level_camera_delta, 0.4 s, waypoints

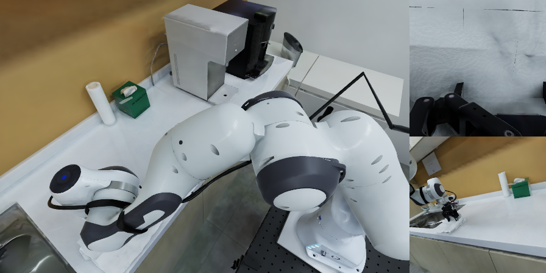R -301 731 203, 0 100 1, -57 0 -82, 84. Camera 738, 0 78 63, 100 0 0

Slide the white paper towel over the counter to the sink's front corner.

R501500499499500499499
